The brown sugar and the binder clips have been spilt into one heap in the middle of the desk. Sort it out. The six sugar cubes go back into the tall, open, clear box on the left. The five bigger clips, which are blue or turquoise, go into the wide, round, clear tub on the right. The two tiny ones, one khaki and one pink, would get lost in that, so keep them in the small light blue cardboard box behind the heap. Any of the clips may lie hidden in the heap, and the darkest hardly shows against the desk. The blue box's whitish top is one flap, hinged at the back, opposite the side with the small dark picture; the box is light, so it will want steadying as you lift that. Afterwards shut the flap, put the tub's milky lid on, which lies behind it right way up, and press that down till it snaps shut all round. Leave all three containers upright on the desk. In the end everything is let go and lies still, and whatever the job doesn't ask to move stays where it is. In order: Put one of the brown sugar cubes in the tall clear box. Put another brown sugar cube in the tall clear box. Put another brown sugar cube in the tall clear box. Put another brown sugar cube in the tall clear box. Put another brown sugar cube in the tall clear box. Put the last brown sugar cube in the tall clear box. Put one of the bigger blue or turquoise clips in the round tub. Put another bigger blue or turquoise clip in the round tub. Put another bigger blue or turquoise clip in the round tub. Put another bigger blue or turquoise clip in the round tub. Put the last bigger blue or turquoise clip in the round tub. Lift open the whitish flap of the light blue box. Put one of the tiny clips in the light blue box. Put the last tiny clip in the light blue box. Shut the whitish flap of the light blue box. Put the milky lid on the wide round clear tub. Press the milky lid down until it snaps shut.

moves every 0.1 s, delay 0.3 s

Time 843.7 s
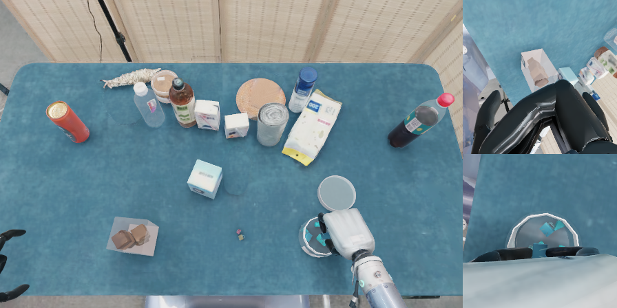C569 R557692271470595492478501598015e605599220 L396660255555576535499459591098e417626145

R500512501
R499516499
R499515499
R499509499501499500519
R499502499501499500519
R500500500500500500511
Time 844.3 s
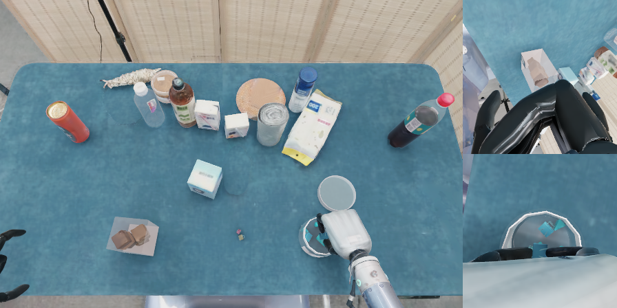C569 R557697271470595493478500598015e605603220 L396660255555576535499459591098e417626145

R500500501500500500505
hold
hold
hold
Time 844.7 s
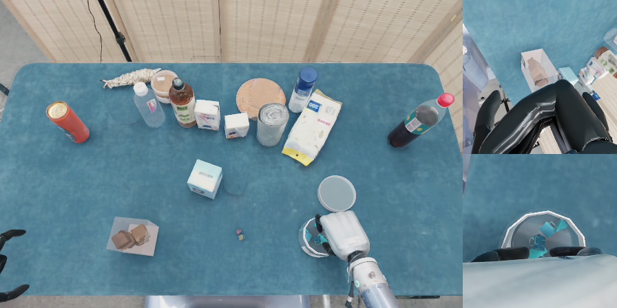C569 R557698271470595493478500597024e605604220 L396660255555576535499459591098e417626145

R491485503503498497506
R482471506505495494506
R472478510508492493510
R469492512509491491509
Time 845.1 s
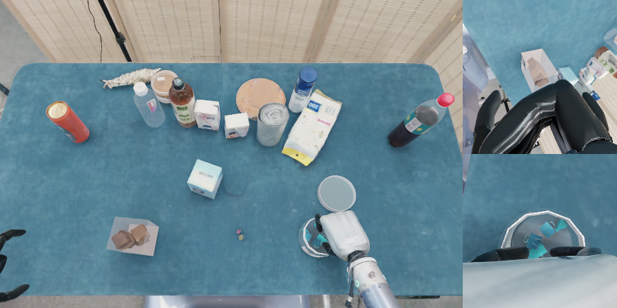C569 R556696271473596494476499597026e603605221 L396660255555576535499459591098e417626145

R477499505505494494506
R479498506506494494509
R473498510508491490508
R476498506506493494505
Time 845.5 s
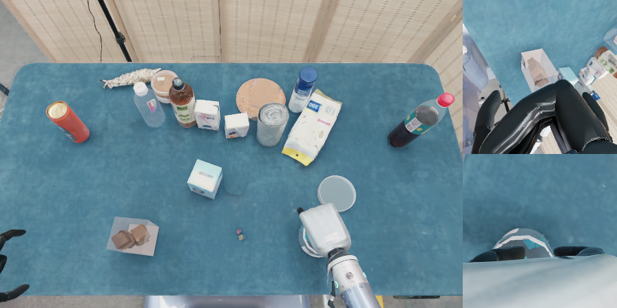C569 R545690275484599502464492593033e598608227 L396660255555576535499459591098e417626145

R478498506506494494509
R472497510508492490509
R476498506505494494506
R478498507506494494509
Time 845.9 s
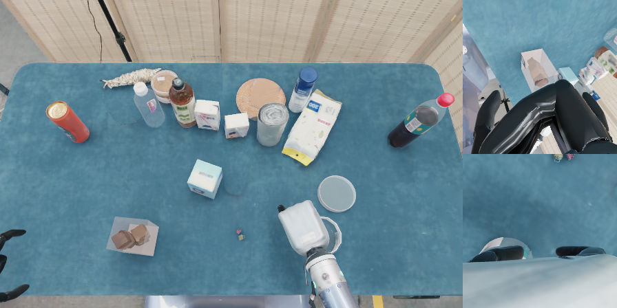C569 R536689278496599511453488588041e591614232 L396660255555576535499459591098e417626145

R473498510509491490509
R477498505505493494505
R478498506506494494509
R472497510509492490509
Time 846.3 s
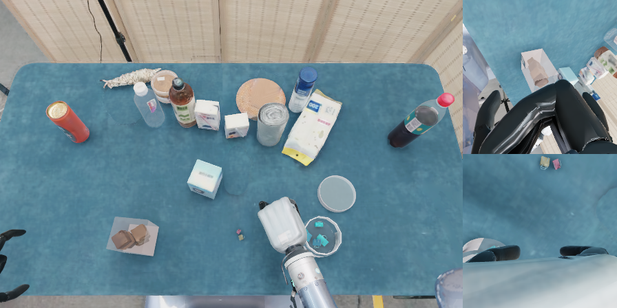C569 R524688282506597522441486580049e582618236 L396660255555576535499459591098e417626145

R476498505505493494505
R478498506505493494509
R472498510508491490509
R476499505505493494505
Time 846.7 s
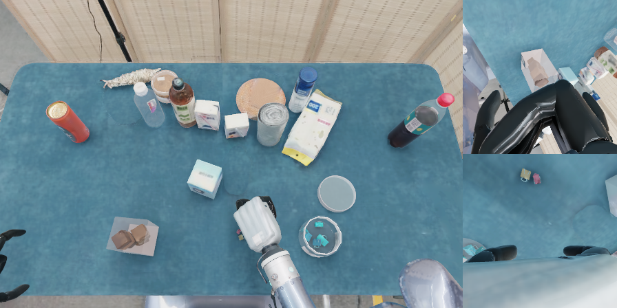C569 R515687284513594532432485572055e573621240 L396660255555576535499459591098e417626145

R478499506506494493509
R472498510509491490509
R476498505505493494505
R478498506506494493509
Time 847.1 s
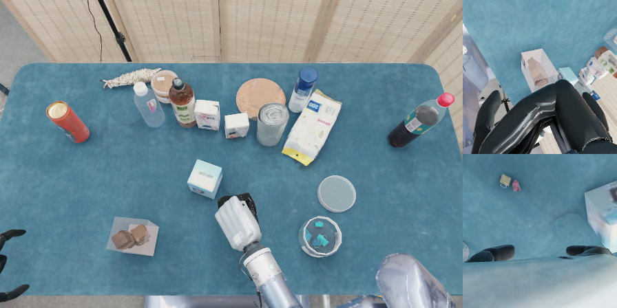C569 R506686288521588543424487563064e565621242 L396660255555576535499459591098e417626145

R471498509508491490509
R477499505505493493505
R481499505505494494509
R478499507506493492509
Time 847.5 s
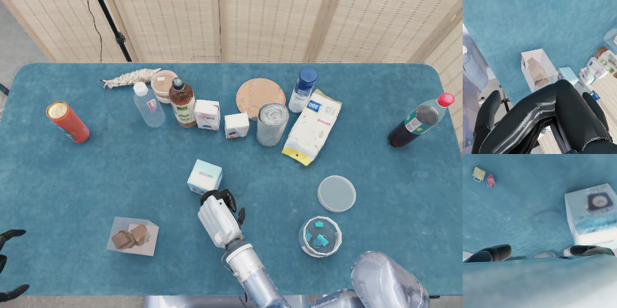C569 R494685292525580555415491552071e557621244 L396660255555576535499459591098e417626145

R477499505506493493506
R487500503503497496500
R490500502502497497508
R489500503503496496508
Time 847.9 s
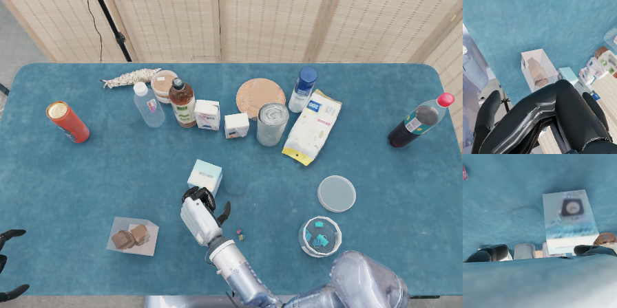C569 R486684294527572564410495543077e551621245 L396660255555576535499459591098e417626145

R489499503503496496505
R490500501502497497500
R492500502502498497500
R493501501502498497500
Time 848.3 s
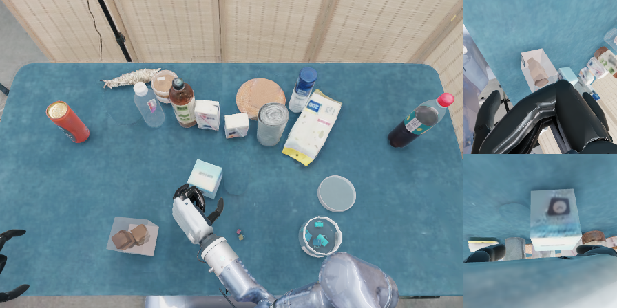C569 R482683296527568568408498539082e547620245 L396660255555576535499459591098e417626145

R493500502502498498500
R493500501501498498500
R495500501501498498500
R498501500
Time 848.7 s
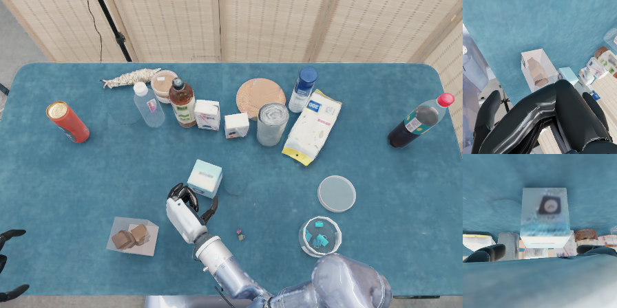C569 R479683297527565571407500536083e545620245 L396660255555576535499459591098e417626145

R499501500
Re495498500
hold
hold
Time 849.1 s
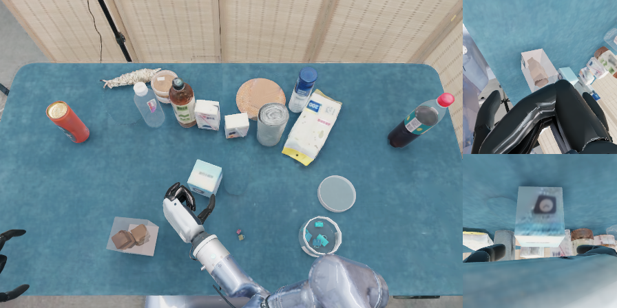C569 R477683297527564572406501535083e544619245 L396660255555576535499459591098e417626145

hold
hold
hold
hold
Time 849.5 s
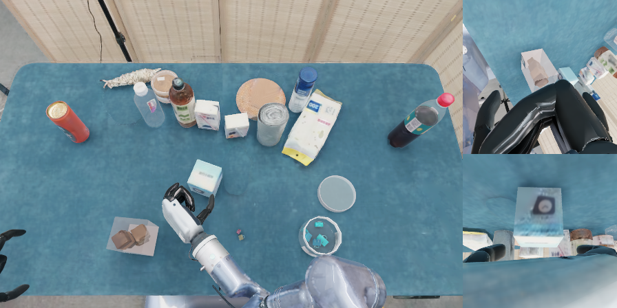C569 R477683297527564572406501535083e543619245 L396660255555576535499459591098e417626145

R503506507
R506511513
R505509510
R502507506
R502508507
R503509508500499500496
R503507506
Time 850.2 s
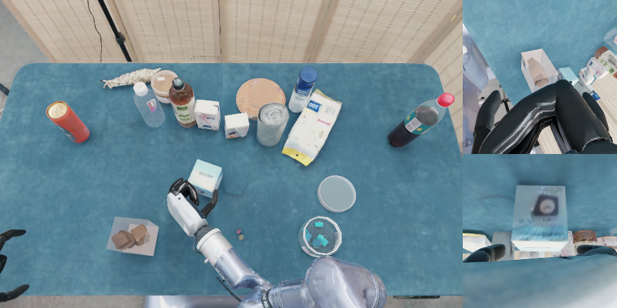C569 R479687301527564572406501535083e543620244 L396660255555576535499459591098e417626145

R502505503
R500503501500500499469
R499502499500500499469
R499501499499500500487
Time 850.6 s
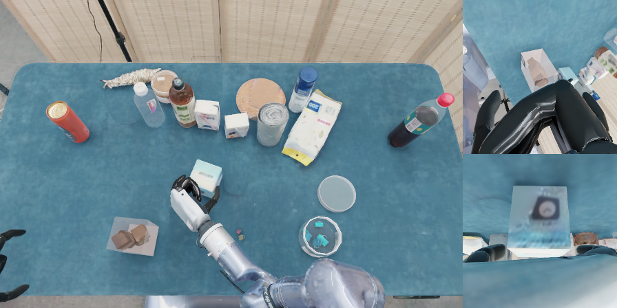C569 R480689304527564572406501534083e543622244 L396660255555576535499459591098e417626145

R500501499499500500487
R500501499499500500487
R500498500494500502490
R500495501488500504490
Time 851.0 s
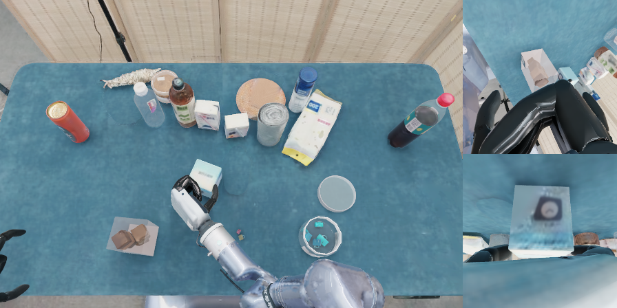C569 R480689304527564572406501535068e544621244 L396660255555576535499459591098e417626145

R500493502487500505490
R501493502487500505490
R500495501492499503490
R500498500
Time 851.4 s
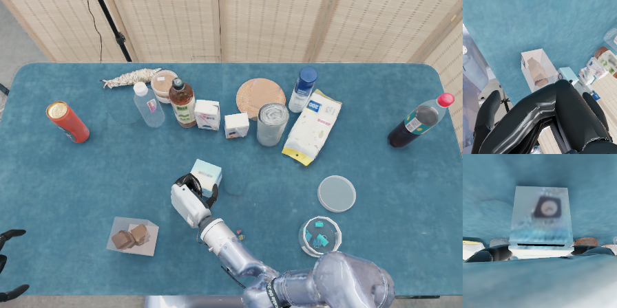C569 R480688304524574563406501535068e546616247 L396660255555576535499459591098e417626145

hold
hold
hold
R500496501493500502490
